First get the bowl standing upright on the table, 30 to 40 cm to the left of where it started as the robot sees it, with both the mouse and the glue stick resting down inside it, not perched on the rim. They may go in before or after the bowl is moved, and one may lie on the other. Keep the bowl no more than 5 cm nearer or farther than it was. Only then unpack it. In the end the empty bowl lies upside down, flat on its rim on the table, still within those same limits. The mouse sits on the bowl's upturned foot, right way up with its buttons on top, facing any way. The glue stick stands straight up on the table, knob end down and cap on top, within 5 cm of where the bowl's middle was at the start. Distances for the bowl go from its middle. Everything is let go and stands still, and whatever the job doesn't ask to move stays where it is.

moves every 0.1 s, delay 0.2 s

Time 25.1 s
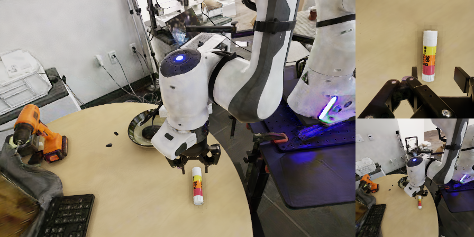C544 R497633326501600500600499499060e548473359

R499542496
R497533496
R496526496
R496521496
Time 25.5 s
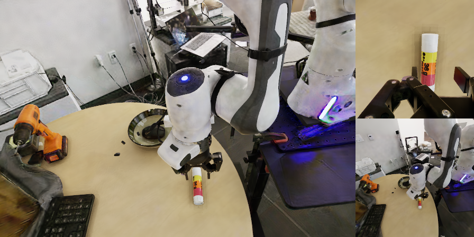C544 R499644326501600501600499499060e542479355

R496517496
R497515496
R498514497
R498511497
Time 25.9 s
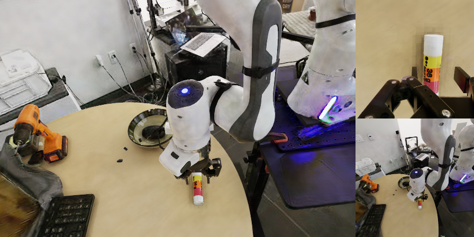C544 R498649326501600501600499499060e538484353

R498511497
R498511497
R498510497
R499507497
